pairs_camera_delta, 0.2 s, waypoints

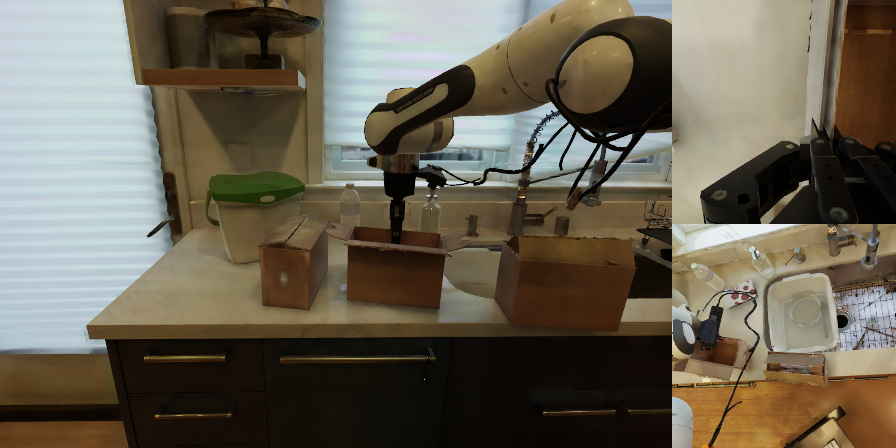R 148 37 899, 0 95 31, -19 30 -93, 5. Camera 434, 0 -95 -30

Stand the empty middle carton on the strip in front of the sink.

position x=-1 y=-19 z=-4 rotation rx=-0.1 ry=-0.1 rz=+0.1 grip=-5
